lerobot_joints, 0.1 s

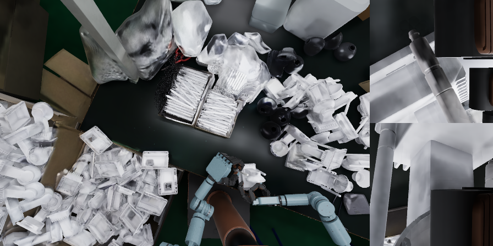R joints 99 -91 59 83 80 -68 28, 268 -78 41, 86 9 -51, -1 -98 -19, 69, tips -73 -65 114, -93 -149 119, -65 -153 116, -14 -81 61, 5 -92 53. L joints -78 -109 -83 51 -141 -55 -58, 337 -11 81, -34 -79 -52, 94 -32 -12, 6, tips -69 87 94, -69 106 104, -42 103 94, -12 82 61, 8 92 54. Camera 499 264 1082, 7 0 -100, 1 -100 0
{"right_j1.pos": 99.4, "right_j2.pos": -91.0, "right_j3.pos": 59.4, "right_j4.pos": 82.7, "right_j5.pos": 80.0, "right_j6.pos": -67.6, "right_j7.pos": 28.1, "right_grip.pos": 47, "right_thumb_x.pos": -73.0, "right_thumb_y.pos": -65.0, "right_thumb_z.pos": 114.0, "right_index_x.pos": -92.7, "right_index_y.pos": -149.5, "right_index_z.pos": 118.8, "right_middle_x.pos": -65.2, "right_middle_y.pos": -153.2, "right_middle_z.pos": 116.1, "right_ring_x.pos": -13.9, "right_ring_y.pos": -81.0, "right_ring_z.pos": 61.4, "right_little_x.pos": 5.5, "right_little_y.pos": -91.8, "right_little_z.pos": 52.6, "left_j1.pos": -78.3, "left_j2.pos": -108.5, "left_j3.pos": -82.6, "left_j4.pos": 50.6, "left_j5.pos": -141.2, "left_j6.pos": -54.8, "left_j7.pos": -58.0, "left_grip.pos": 4, "left_thumb_x.pos": -68.5, "left_thumb_y.pos": 87.1, "left_thumb_z.pos": 93.6, "left_index_x.pos": -68.6, "left_index_y.pos": 106.3, "left_index_z.pos": 103.5, "left_middle_x.pos": -41.8, "left_middle_y.pos": 103.4, "left_middle_z.pos": 94.2, "left_ring_x.pos": -12.0, "left_ring_y.pos": 82.2, "left_ring_z.pos": 61.0, "left_little_x.pos": 8.3, "left_little_y.pos": 92.2, "left_little_z.pos": 54.5}

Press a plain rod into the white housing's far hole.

{"right_j1.pos": 99.4, "right_j2.pos": -91.0, "right_j3.pos": 59.4, "right_j4.pos": 82.7, "right_j5.pos": 80.0, "right_j6.pos": -67.6, "right_j7.pos": 28.1, "right_grip.pos": 46, "right_thumb_x.pos": -72.9, "right_thumb_y.pos": -65.2, "right_thumb_z.pos": 113.8, "right_index_x.pos": -92.7, "right_index_y.pos": -149.5, "right_index_z.pos": 118.8, "right_middle_x.pos": -65.2, "right_middle_y.pos": -153.2, "right_middle_z.pos": 116.1, "right_ring_x.pos": -13.9, "right_ring_y.pos": -81.1, "right_ring_z.pos": 61.6, "right_little_x.pos": 5.5, "right_little_y.pos": -91.9, "right_little_z.pos": 52.7, "left_j1.pos": -78.6, "left_j2.pos": -108.3, "left_j3.pos": -82.7, "left_j4.pos": 50.2, "left_j5.pos": -141.2, "left_j6.pos": -54.9, "left_j7.pos": -57.6, "left_grip.pos": 3, "left_thumb_x.pos": -67.9, "left_thumb_y.pos": 86.4, "left_thumb_z.pos": 94.1, "left_index_x.pos": -68.8, "left_index_y.pos": 106.7, "left_index_z.pos": 103.7, "left_middle_x.pos": -41.7, "left_middle_y.pos": 103.1, "left_middle_z.pos": 94.0, "left_ring_x.pos": -12.0, "left_ring_y.pos": 82.2, "left_ring_z.pos": 61.0, "left_little_x.pos": 8.3, "left_little_y.pos": 92.0, "left_little_z.pos": 53.8}
